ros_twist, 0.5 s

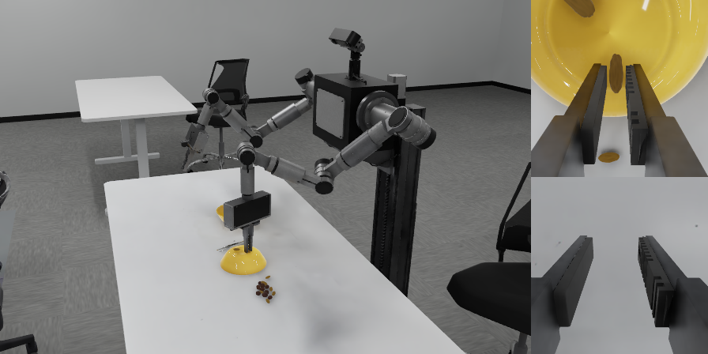R 547 -388 153, 42 0 -91, -1 -100 0, 24. L 469 214 64, 0 0 -100, -92 -38 0, 10. Camera 940 1680 869, -32 -88 -34, -94 34 0

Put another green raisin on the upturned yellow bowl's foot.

right_twist: {linear: {x: 0.000, y: 0.000, z: 0.000}, angular: {x: 0.00, y: 0.00, z: 0.00}}
right_gripper: {position: 0.025}
left_twist: {linear: {x: -0.001, y: -0.001, z: 0.065}, angular: {x: 0.01, y: 0.01, z: 0.00}}
left_gripper: {position: 0.036}
